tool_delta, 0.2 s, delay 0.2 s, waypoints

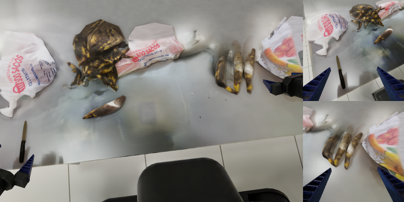R 408 796 283, -26 79 55, 96 12 27, 103. L -397 783 49, 22 61 76, 96 0 -28, 103. Camera 934, 0 97 25, 100 0 0

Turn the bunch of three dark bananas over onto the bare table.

R508500523491488510500
